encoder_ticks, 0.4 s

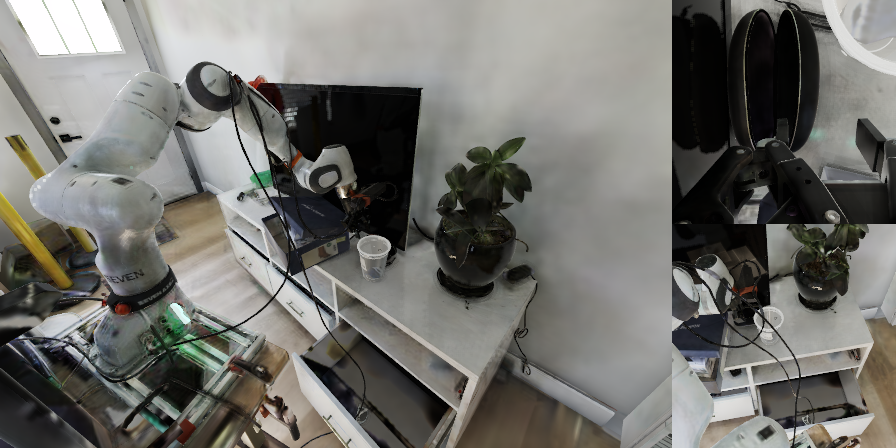R joints 11 53 -33 -103 27 157 -103, 615 -265 633, 5 -26 -96, -94 30 -13, 54. Camera -178 -633 1227, 72 44 -53, 48 -88 -8
2178,2650,1678,874,2356,3830,873,54

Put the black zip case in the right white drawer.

2174,2666,1673,896,2344,3818,880,54
